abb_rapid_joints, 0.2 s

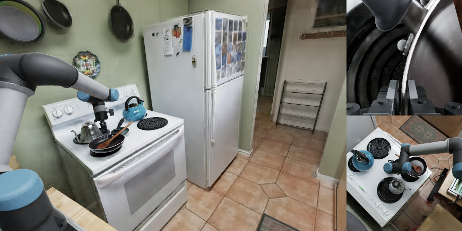R joints -155 -51 80 -91 -106 63, 312 -502 62, -44 30 -85, -71 47 53, 6. Camera -584 60 550, 51 -77 -37, -85 -53 -7
MoveAbsJ [-154.7,-50.6,80.1,-91.2,-105.7,62.6], vmax, fine, tool0;
g_MoveTo 6.3;

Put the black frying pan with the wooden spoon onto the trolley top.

MoveAbsJ [-154.2,-59.6,86.5,-87.5,-101.8,69.8], vmax, fine, tool0;
g_MoveTo 0.3;
